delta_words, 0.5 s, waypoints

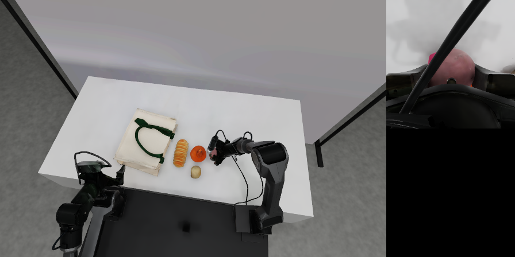R 138 1042 434, -38 90 21, -47 1 -88, 54. L -300 795 279, 14 54 83, -99 1 16, 99. Camera 1086, 2 87 49, 100 -2 0

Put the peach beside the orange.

R right 3 down 11 near 8 tipnear 2 tipright 1 close 6 L right 0 tipaway 0
